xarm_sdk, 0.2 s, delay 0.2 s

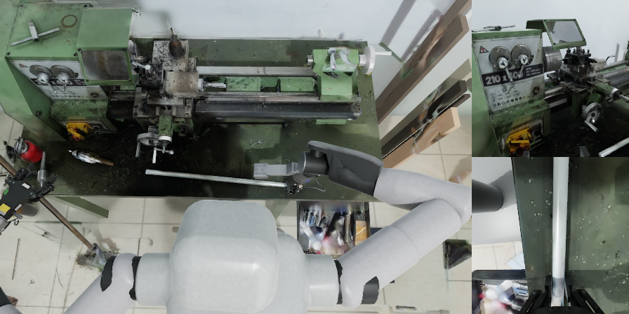R 295 -164 16, 1 13 -99, 100 -9 0, 16. L 258 540 249, 85 -45 -25, -47 -88 0, 70. Camera 16 -3 1133, 32 1 -95, 2 -100 -1
right.set_servo_cartesian([295.3, -163.8, 16.3, -179.8, -7.3, 84.8])
right.set_gripper_position(197)
left.set_servo_cartesian([257.7, 540.0, 248.6, 180.0, -75.4, -28.0])
left.set_gripper_position(850)

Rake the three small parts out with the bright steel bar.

right.set_servo_cartesian([288.6, -191.2, 15.6, -179.8, -6.1, 81.4])
right.set_gripper_position(0)
